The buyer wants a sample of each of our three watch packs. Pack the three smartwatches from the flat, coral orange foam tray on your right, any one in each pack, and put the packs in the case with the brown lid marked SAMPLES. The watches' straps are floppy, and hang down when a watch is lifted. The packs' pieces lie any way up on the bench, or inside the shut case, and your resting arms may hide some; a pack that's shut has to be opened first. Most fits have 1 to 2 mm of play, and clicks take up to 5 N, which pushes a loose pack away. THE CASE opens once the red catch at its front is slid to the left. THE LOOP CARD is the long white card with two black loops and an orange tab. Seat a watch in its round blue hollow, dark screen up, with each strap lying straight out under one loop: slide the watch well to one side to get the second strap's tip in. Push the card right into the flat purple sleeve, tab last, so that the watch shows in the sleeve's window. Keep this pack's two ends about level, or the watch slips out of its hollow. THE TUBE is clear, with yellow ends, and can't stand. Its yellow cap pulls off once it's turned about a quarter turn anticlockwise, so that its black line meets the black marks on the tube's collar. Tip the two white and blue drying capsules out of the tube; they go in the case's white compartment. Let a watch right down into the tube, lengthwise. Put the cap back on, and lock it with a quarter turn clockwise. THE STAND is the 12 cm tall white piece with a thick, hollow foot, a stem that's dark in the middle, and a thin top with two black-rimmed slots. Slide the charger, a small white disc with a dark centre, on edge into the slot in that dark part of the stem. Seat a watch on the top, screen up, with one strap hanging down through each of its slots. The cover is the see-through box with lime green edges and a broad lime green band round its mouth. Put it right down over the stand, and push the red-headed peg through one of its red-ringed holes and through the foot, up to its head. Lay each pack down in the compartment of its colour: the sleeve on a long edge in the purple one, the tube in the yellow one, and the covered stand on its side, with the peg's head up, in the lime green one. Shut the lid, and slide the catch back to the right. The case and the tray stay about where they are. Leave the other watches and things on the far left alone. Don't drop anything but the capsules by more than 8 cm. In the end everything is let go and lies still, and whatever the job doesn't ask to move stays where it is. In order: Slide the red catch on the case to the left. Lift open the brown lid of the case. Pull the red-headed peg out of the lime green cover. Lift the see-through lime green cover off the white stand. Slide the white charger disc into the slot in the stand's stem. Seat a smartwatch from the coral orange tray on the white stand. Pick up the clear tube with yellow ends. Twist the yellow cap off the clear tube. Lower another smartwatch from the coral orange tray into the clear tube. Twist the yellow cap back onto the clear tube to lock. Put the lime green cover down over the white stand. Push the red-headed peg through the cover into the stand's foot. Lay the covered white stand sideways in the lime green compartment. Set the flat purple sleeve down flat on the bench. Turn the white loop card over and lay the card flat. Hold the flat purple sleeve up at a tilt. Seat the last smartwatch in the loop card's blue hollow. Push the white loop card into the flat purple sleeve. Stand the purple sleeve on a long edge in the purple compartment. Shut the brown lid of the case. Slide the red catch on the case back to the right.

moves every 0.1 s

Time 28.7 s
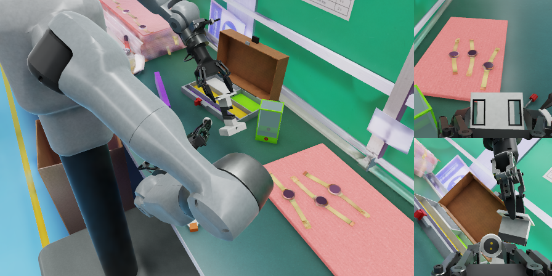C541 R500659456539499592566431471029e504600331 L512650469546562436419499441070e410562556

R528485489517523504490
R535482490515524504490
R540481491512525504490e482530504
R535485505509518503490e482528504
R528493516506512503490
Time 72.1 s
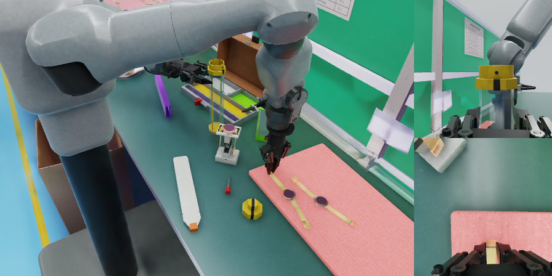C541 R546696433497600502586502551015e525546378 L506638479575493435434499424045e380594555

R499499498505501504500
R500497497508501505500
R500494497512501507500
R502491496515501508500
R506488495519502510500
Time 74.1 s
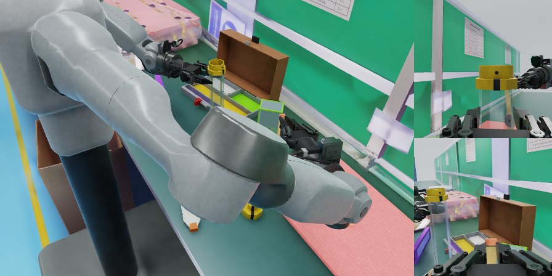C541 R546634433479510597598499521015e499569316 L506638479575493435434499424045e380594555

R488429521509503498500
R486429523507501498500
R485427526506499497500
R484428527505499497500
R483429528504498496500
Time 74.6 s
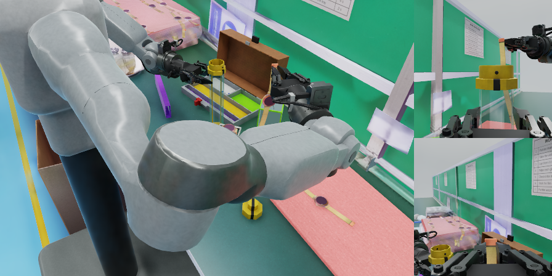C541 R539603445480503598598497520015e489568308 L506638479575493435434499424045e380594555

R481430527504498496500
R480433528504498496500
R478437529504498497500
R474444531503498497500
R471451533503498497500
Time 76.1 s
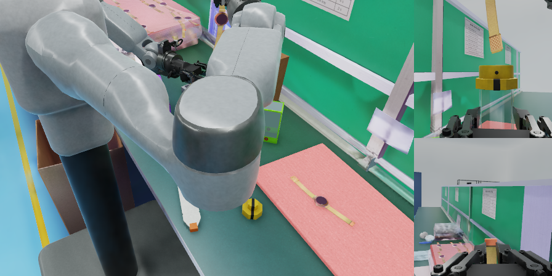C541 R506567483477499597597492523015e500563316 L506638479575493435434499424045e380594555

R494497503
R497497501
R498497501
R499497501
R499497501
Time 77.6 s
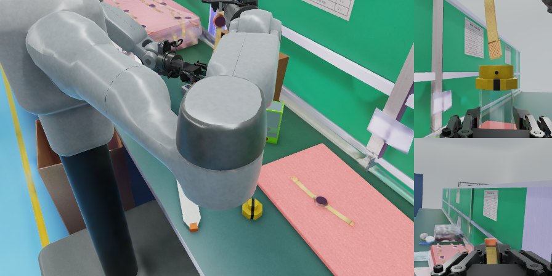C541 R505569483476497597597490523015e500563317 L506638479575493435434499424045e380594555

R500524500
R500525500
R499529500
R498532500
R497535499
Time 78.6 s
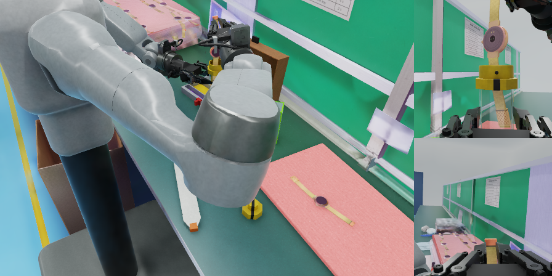C541 R503591483476497597597490523015e503566319 L506638479575493435434499424045e380594555

R500504500
R500503500
R500503500
R500502500
hold
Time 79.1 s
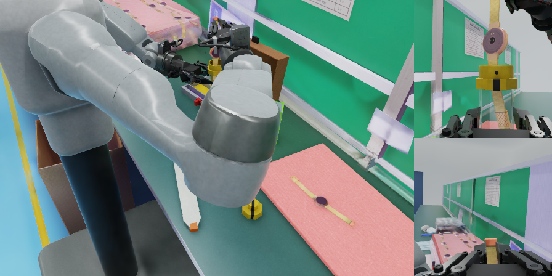C541 R503592483476498597597490523014e503566319 L506638479575493435434499424045e380594555

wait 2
R499505500
R498510499
R498514499
R499515500
R500516500
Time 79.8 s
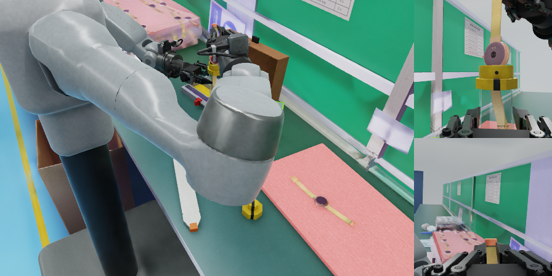C541 R502597483476498597597490523015e504567321 L506638479575493435434499424045e380594555

R500516500
R500519500
R500522500
R499527500
R499530501
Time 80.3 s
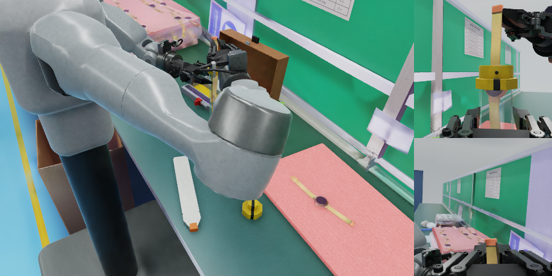C541 R502607483476497597597490523015e507568324 L506638479575493435434499424045e380594555

R499528501
R499526500
R499515500
R499506500
hold
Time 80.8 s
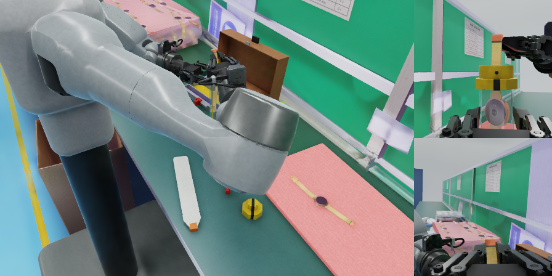C541 R502615483476498597597491523014e509570327 L506638479575493435434499424045e380594555

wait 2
R499505500
R499510500
R500513500
R500512500
R500507500500500500518 Le492509496
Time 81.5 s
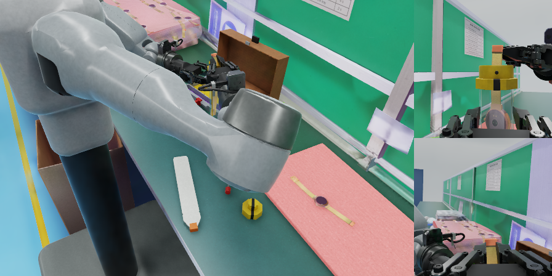C541 R502619483476498597597490523016e510571328 L506638479575493435434499425045e380595555

R500504500500500500518e497508497 Le491510496
R500501500500500499514e496509496
R502500499
R502500499
hold
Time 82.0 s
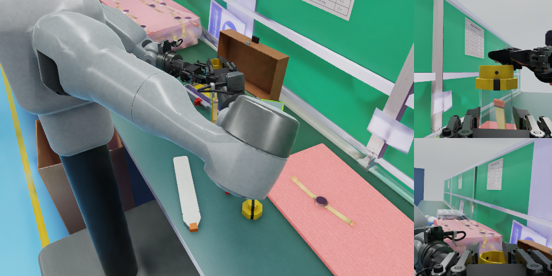C541 R502620483476498597597490524032e509573327 L506638479575493435435499424045e378596554

R504496488 Le492510495
R506493477 Le491511495
R511494463498501499500 L502502507506503504490
R512497455496500498500 L503504512512506508490
R518511451487499494500 L507501522517508511490
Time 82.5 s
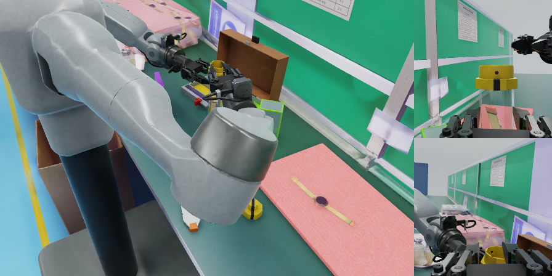C541 R504621468473505596596490527032e499570316 L506641481571508430430501429045e377595554

R520524452478497490500 L508502522520511513490
R523526454476496487500 L511501527522511513490e513488505
R523526457476496487500 L511503529523511513490e521491504
R523529457476496487505 L511503528522511514490
R521528458475496487505 L512502528522511514490
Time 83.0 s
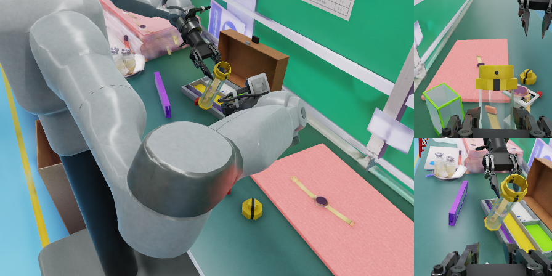C541 R512639445471552580590486541034e487569306 L508645493546553429415505448045e387586557

R520529459475495488506 L512502526521509513490
R518528460475494488500 L510503524519508513490
R518531460475494488505 L508503519515507511490
R517530461475494488500 L507502515511505508490e528496495
R515531461474494488505 L504502509505502504490e513503497
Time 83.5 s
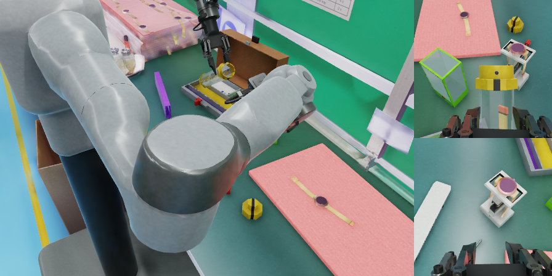C541 R522657422480587544583491555041e490568308 L511647502525578442407502462045e404579557

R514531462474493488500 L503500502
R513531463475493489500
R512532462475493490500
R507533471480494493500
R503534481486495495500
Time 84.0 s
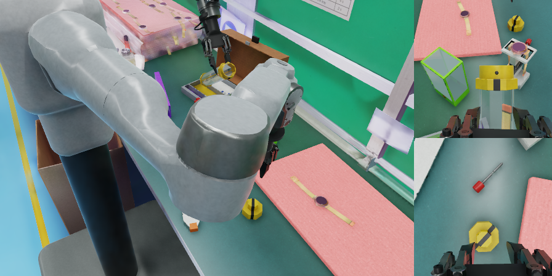C541 R529673403496600505576500565043e499567316 L511647503525578442407501462045e405580557

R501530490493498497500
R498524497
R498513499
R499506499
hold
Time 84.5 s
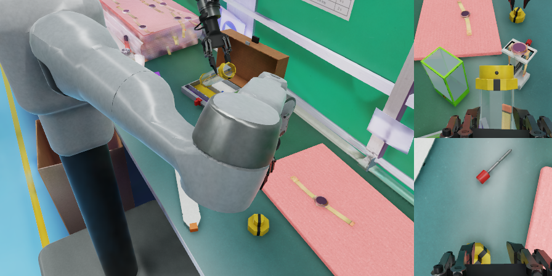C541 R529681401497600501576501565043e503568319 L511647503525578442408501462045e405580557

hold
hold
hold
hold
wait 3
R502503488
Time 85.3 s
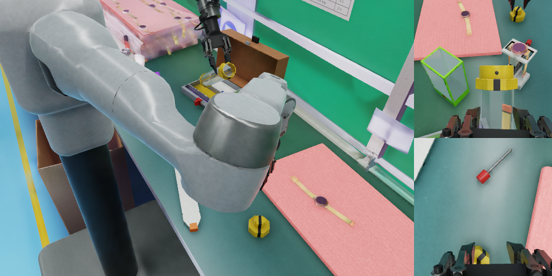C541 R530681401497600501575501566043e502568318 L511647503525578442408501462045e405580557

R505507476
R506511466499501501500
R506513463
R503518472
R501522482
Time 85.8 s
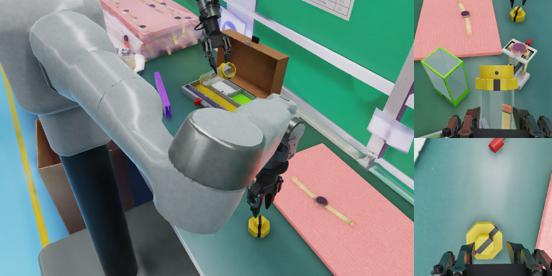C541 R533687389497600501575501566043e496568313 L511647503525578442408501462045e405580557

R498522491
R498521495
R497513498499499501469
R497505498499499501469
R498501500500499501478
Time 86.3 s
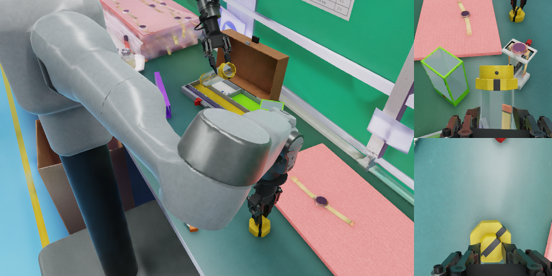C541 R533694387497600500575502566027e498569314 L511647503525578442408501462045e405580557

R498501499500500500486
R499501499500500500486
R498501499500500500486
R498501499
R498501499
R498501499
hold
R498488500
R498476501
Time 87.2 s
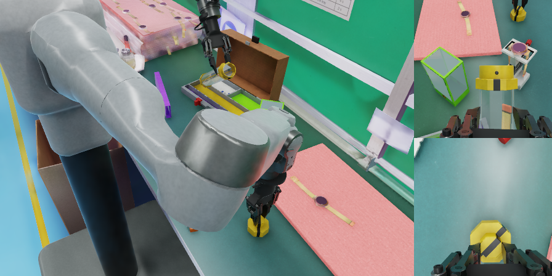C541 R532691386496600499575503566028e497569314 L511647503525578442408501462045e405580557

R500468519505498500490
R500467536510496500490
R498467549514494501490
R497467555515494502490
R497467557515494501490
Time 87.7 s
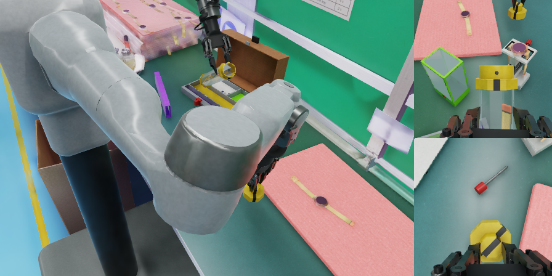C541 R529676407492598518570493571028e496568313 L511647503525578442408501462045e405580557

R496467559516493501490
R495467559516492501490
R496467558515493501490
R497467558515493501490
R497468558515493501490
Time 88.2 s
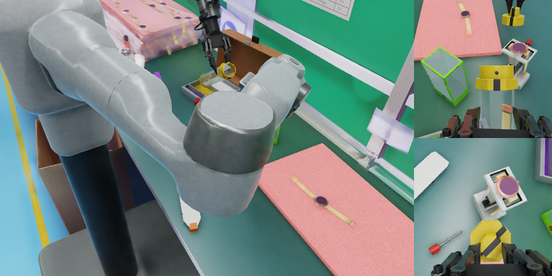C541 R525661436484589543562475575028e502567318 L511647503525578442408501462045e405580557

R496468558515493501490
R495468558515493502490
R494469557515493502490
R494470556515493502490
R493470556515493502490
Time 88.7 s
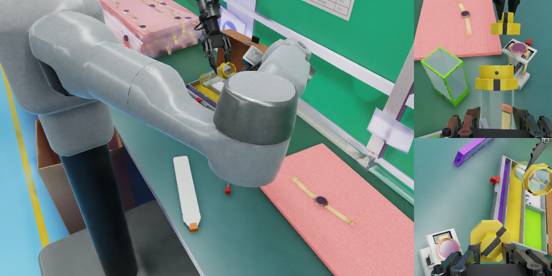C541 R521644464475573563554457572028e510566328 L511647503525578442408501462045e405580557

R494471555514493502490
R494475549512493501490
R495478543511494501490
R496483533508496501490
R497487525506497501490
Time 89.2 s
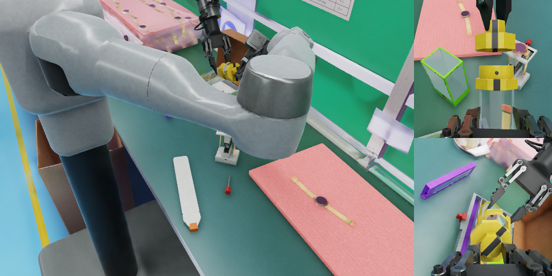C541 R518633485467560573549445567028e517567339 L511647503525578442408501462045e405580557

R497492514504498501490
R499497506
hold
R500498501
R500498501
R500498501
hold
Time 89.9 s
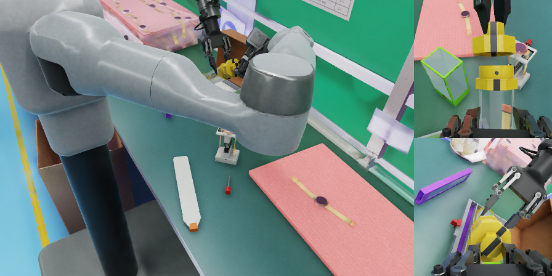C541 R518632487465558574549444567028e518567341 L511647503525578442408501462045e405580557

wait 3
R497503502499500499490
R494507504
R492507506
R493508506
R495508506
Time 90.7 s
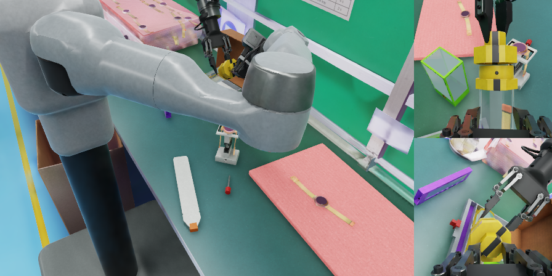C541 R516634490466558574548443567028e519567343 L511647503525578442408501462045e405580557

R496509506
R496509507
R495508508
R496506505497505506490
R498503502494509512490
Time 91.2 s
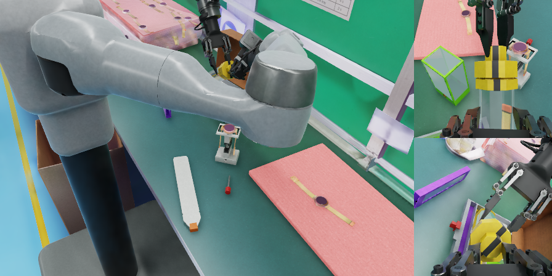C541 R515637493466558574555449566028e521568346 L511647503525578442408501461045e405580557

R498501500492514517490
R500501500491517521490
R499500499490520526490
R499500499489523529490
R499500499488524531490
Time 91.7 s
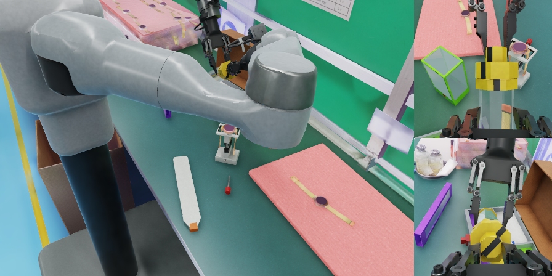C541 R515637493467557575589493545028e521569346 L511647503525578442408501461045e405580557

R499500499488524531490
R499501499488523530490
R499501500489522529490
R500501500491519524490
R500500500492516520490e501492502
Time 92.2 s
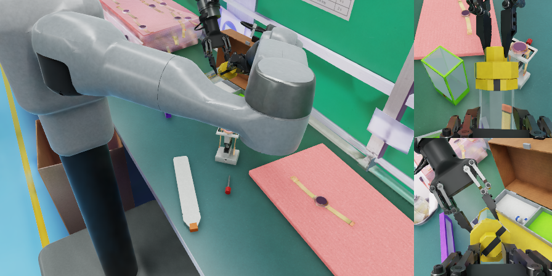C541 R516638492468556576589546504028e520571346 L511647503525578442408501461045e405580557

R499500499494512516490e502487503
R499500499495509511490
R500499498497504506490
R501498496
R501498497e500487500
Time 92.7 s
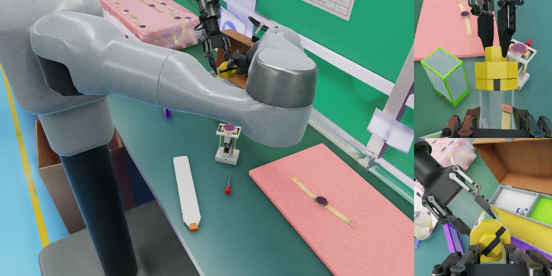C541 R515638492468556576581558492028e521568346 L511647502525578442408501462045e405580557

R501499498e500488500
L500501502
L500501503
L500501502
L500501502
L500501502
L500501502
L500501502
L500501502
R500500500500501500519 L500501502
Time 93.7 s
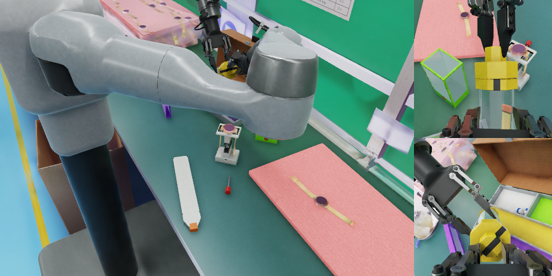C541 R516638491468556576581557492029e521565347 L511647502525578442408501462045e405580556

R500500500500501500519 L500501502
R500500500500500500516
R499500500500500500505e501486504
Re501483505
hold
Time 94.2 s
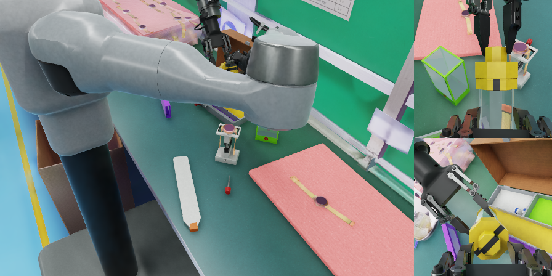C541 R516638491469556577581557491045e521562347 L512647503525578442408501461045e405580556

R502492492
R506486482
R517488482500492494500e497475499 L505505492504495505490
R523495486499483489500e504468517 L510511484507491509490
R528505493497479486506 L513520484511489511490
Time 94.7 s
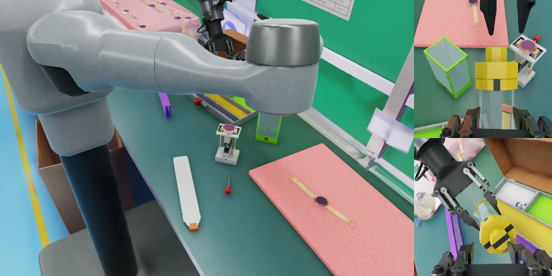C541 R520635484461560570587549506046e521555349 L514651500523584450412495452045e411579555

R527509498496477485506 L513529494515486513490
R525512500496476484508e510472551 L511537518519486512490
R524511501496476484505e507472553 L510540534521489511490
R525512498495475484507 L508538553522494510490
R525511499496475484505 L506533563525499510490
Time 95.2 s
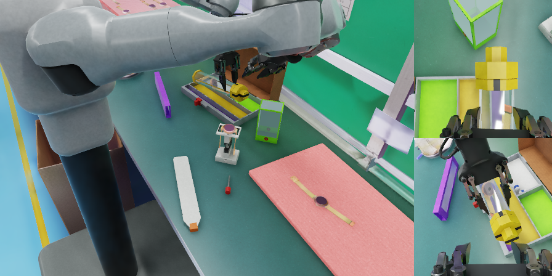C541 R531640484453575547586527543056e525547371 L518669512510598484423498437045e429567549

R525512499496475484507 L504534547517499507490e532485480
R523513498496475485500 L503535526510500504490
R524513497495475485507 L500532513504500502490
R524512496495475484505 L500526506
R524511497496475484507 L502513503
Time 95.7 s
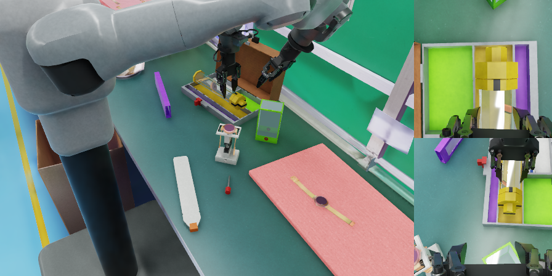C541 R541647484460588524564509576066e524546391 L519683522504600496423500437045e438567543

R524510496495475484505 L502505503e507490495
R525510495495475484507 L502500503e507485494
R524509495495475484505 L501499505
R520514494496479487500 L501499504
R515518495496483489500
